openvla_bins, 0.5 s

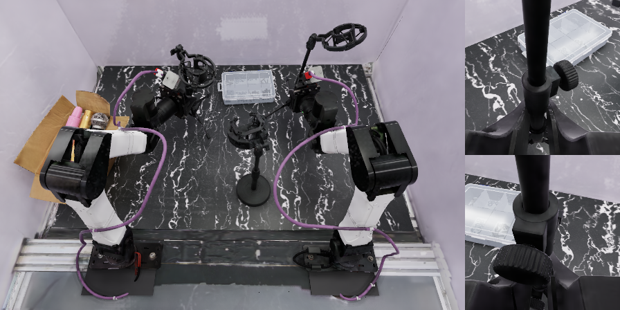R 203 -214 913, -27 -80 53, 96 -25 12, 13. L -136 -190 898, 59 -66 47, 81 51 -30, 17. Camera 834, -2 -49 -87

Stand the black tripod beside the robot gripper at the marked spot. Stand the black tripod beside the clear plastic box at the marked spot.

166 106 145 129 140 148 0 116 89 151 128 109 98 0
